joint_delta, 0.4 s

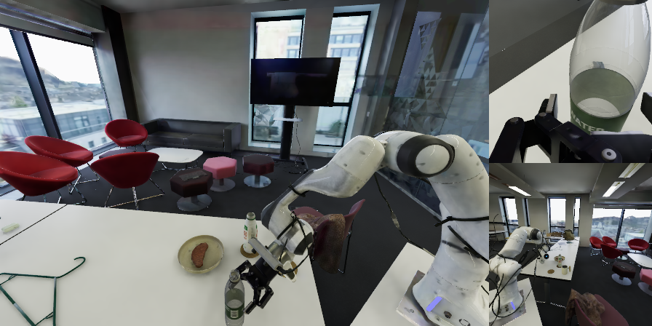R joints 35 37 13 -113 122 142 24, 398 581 103, 5 89 -45, 100 -6 0, 86. Camera 52 820 747, 74 -56 -37, -60 -80 1

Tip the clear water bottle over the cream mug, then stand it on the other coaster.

R512524501531521512492500
